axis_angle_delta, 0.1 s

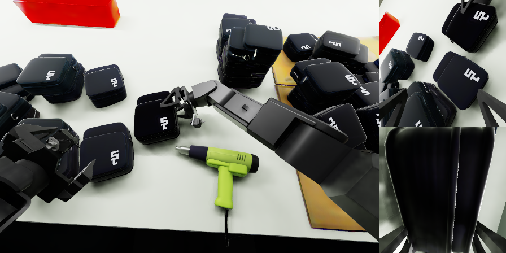R 567 104 52, -19 92 -36, -9 35 93, 68. L 351 273 218, 77 -4 -64, -50 -67 -55, 95. Base. Camera 218 26 547, 50 0 -87, 1 -100 0

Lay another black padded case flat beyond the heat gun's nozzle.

right position: -0.2 -0.4 -0.8; rotation: -0.88 0.47 0.07 1.2; gripper: 6.3
left position: 0.0 0.0 0.0; rotation: 0.87 0.14 0.48 0.1; gripper: 9.6
base: 0.0 0.0 0.0
